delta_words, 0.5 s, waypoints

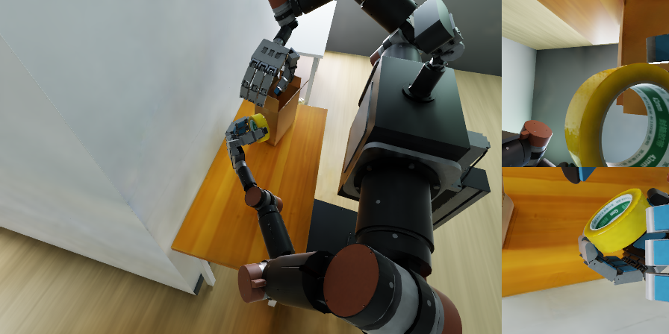R 71 569 771, -11 99 5, 82 6 56, 59, tips -100 -57 141, -114 -133 143, -86 -147 140, -59 -164 137. L 35 671 690, 90 -2 42, -33 59 74, 86, tips -102 48 144, -129 162 144, -98 174 142, -56 165 137. Camera 942, 0 79 61, 100 0 0

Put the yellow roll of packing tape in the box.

R left 27 down 10 near 67 tipnear 21 cw 19 tipright 10 open 1t500500500i500500500m500500500r500500500 L right 0 close 4t500500500i501499500m500501500r500500500
